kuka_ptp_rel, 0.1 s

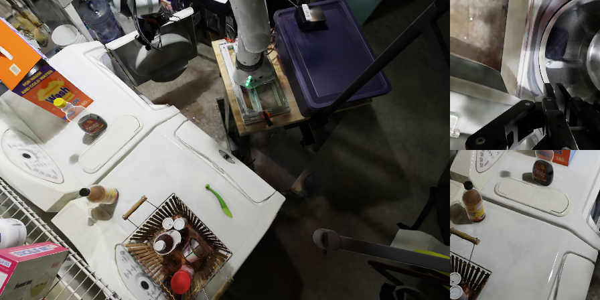R joints -10 22 -23 -130 49 145 -26, 462 -270 3, 22 21 -95, 70 64 30, 5. Camera 289 637 930, -7 -26 -96, -96 26 0

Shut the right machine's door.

PTP_REL {A1 -1.08, A2 1.19, A3 -1.39, A4 2.77, A5 -3.27, A6 -1.98, A7 -0.59}
GRIP(0.0)
